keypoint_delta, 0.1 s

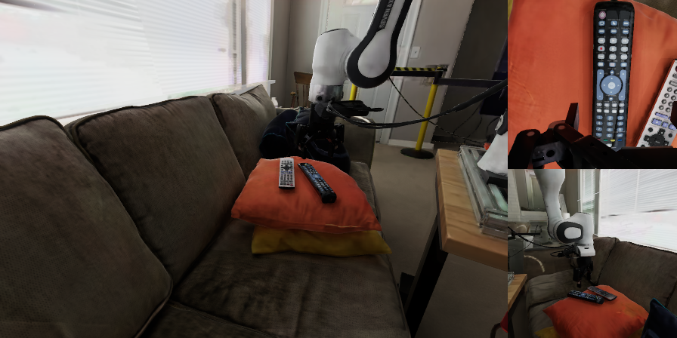R 198 263 715, 0 100 0, -97 0 -23, 84. Camera 537, 1 39 92, 100 -1 0

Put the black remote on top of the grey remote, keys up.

R502533499500500500500500501
